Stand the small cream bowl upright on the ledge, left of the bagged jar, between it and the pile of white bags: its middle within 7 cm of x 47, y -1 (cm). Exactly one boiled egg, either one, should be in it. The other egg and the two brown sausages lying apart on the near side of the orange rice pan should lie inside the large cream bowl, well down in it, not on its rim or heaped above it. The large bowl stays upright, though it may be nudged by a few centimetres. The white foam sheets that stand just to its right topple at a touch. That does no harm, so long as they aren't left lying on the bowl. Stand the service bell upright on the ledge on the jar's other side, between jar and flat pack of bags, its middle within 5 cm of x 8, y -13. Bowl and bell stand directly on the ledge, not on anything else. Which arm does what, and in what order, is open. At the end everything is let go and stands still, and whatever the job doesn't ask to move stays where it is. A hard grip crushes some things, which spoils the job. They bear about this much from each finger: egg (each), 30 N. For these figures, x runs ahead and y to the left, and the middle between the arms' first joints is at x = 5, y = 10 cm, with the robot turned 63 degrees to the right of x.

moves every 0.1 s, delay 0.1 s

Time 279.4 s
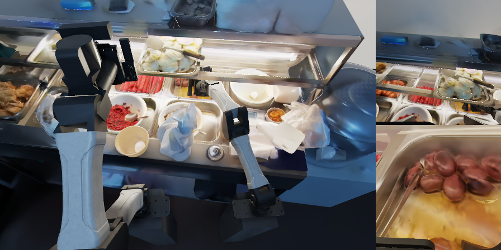C557 R503725448463570560593531521073 L451593363496521598600498504074

R501504494497500499500
R501503495497500499500
R501503496
R500501497
R500501498
hold
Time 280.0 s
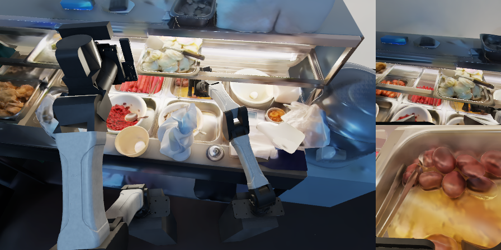C557 R503725447463572559593531520073 L451593363496521598600498504074

hold
R500501502
R500503502
R500504502
R500504502
